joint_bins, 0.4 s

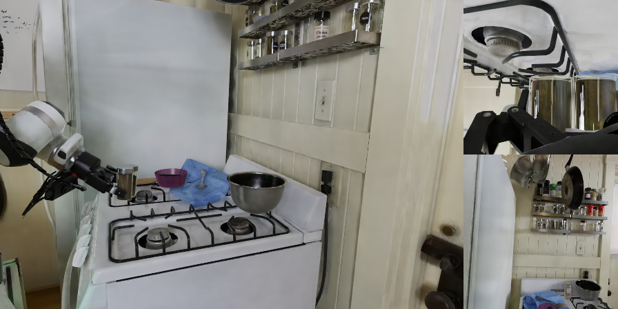R joints 3 -24 48 -166 -65 132 135, 354 127 100, 69 -51 -51, 57 82 -5, 85. Camera 74 -656 361, 63 75 -18, 77 -64 4

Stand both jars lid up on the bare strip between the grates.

127 161 143 134 114 97 157 131
